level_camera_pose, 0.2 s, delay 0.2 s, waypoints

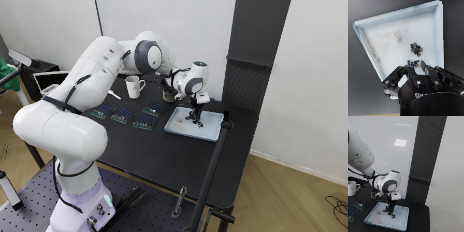R 115 847 1007, -1 100 -1, 53 2 85, 40. Camera 862, -1 63 78, 100 1 0
R529712502499600499553502585040

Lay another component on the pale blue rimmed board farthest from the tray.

R529712502500600499553501585001
